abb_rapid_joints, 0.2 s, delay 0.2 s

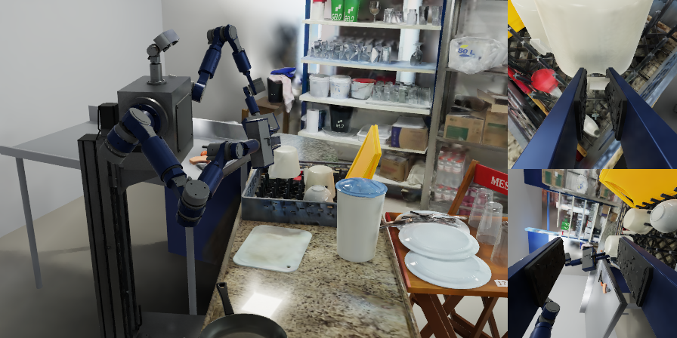R joints -39 53 29 -126 -124 -28 -93, 406 -5 385, 31 94 -14, 17 -20 -96, 49. L joints -73 44 141 -112 142 44 145, 361 483 177, 42 -49 -76, -76 -65 -1, 16. Camera 521 -1774 918, -10 93 -34, 99 11 0
T_ROB_R: MoveAbsJ [-39.4,52.6,29.1,-126.2,-124.1,-27.8,-93.1], vmax, fine, tool0;
T_ROB_R: g_MoveTo 49.4;
T_ROB_L: MoveAbsJ [-73.0,44.4,141.0,-112.0,141.5,43.8,145.1], vmax, fine, tool0;
T_ROB_L: g_MoveTo 15.8;

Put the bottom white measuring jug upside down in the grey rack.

T_ROB_R: g_MoveTo 50.1;
T_ROB_L: MoveAbsJ [-70.1,41.2,138.7,-111.3,140.6,40.7,147.0], vmax, fine, tool0;
T_ROB_L: g_MoveTo 0.0;
